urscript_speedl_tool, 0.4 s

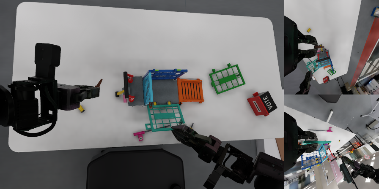R 255 740 -5, -75 43 50, -4 -79 62, 9. L -37 650 118, 50 81 29, 87 -46 -19, 14. Camera 843, 17 97 16, 98 -18 0

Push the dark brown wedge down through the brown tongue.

speedl(in_tool([-0.007, 0.086, 0.007, 0.52, -0.01, 0.52]), a=5) # right
rq_move(255) # right
speedl(in_tool([0.006, 0.107, -0.023, 0.01, -0.15, -0.72]), a=5) # left
rq_move(255) # left
